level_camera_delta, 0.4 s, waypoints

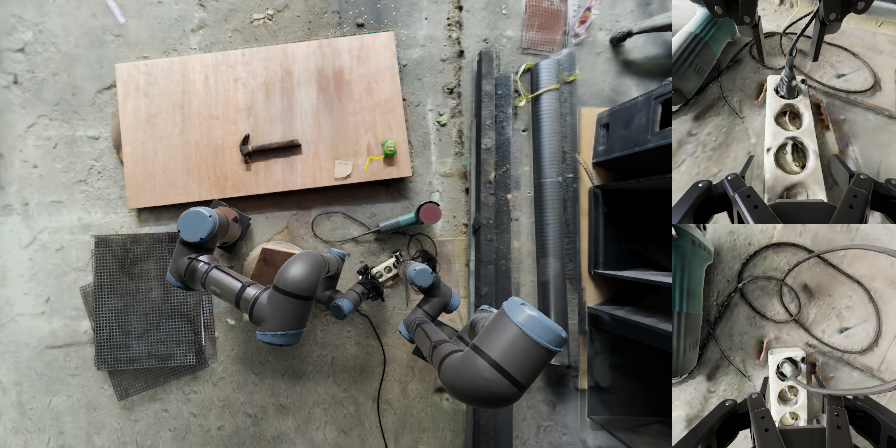R 263 1257 -128, 0 100 0, 48 0 -88, 53. L 176 1326 -179, 55 79 29, 46 0 -89, 87. Camera 1331, -1 100 4, 100 1 0

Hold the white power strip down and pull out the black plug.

R500539499 L503505501500500500459
